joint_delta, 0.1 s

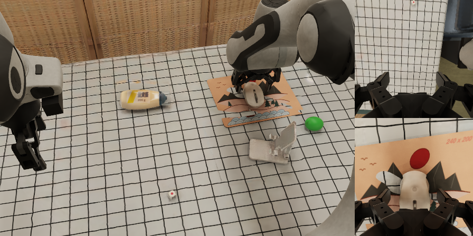R joints -8 37 2 -110 -1 147 -44, 624 -316 30, 1 0 -100, -11 -99 0, 85. L joints 1 -41 1 -153 -1 112 46, 327 254 322, -1 -3 -100, -100 -2 1, 85. Camera -88 78 892, 60 -12 -79, -20 -98 0

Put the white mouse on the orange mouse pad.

R497419501482503429500499
